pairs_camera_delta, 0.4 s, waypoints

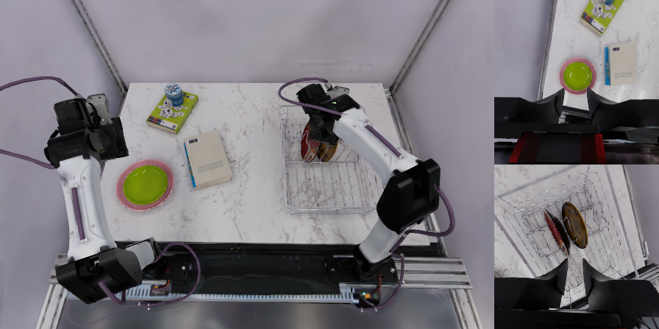R 242 -81 904, 37 -5 93, 89 29 -34, 29. L -360 -38 802, -12 -17 98, 98 -18 9, 49. Camera 928, -2 -51 -86

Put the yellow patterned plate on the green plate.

R: position x=+27 y=+11 z=+14 rotation rx=-1.9 ry=+4.7 rz=-3.1 grip=+1 | L: position x=+0 y=+0 z=+0 grip=+1
